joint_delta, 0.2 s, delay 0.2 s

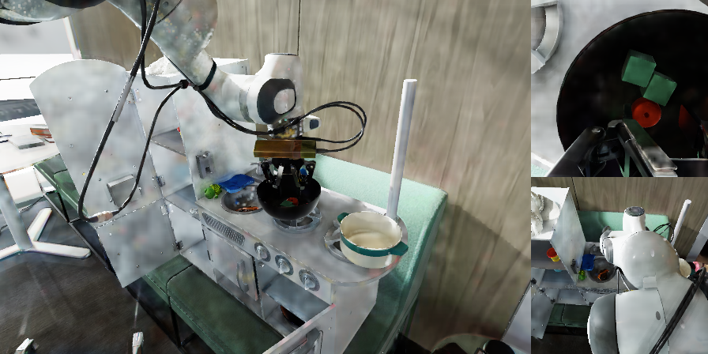R joints -25 24 -12 -106 3 135 -25, 523 -400 506, 5 -8 -100, 26 96 -7, 49. Camera -162 -318 880, 90 -2 -43, -3 -100 0

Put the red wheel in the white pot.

R498513502510504515497501
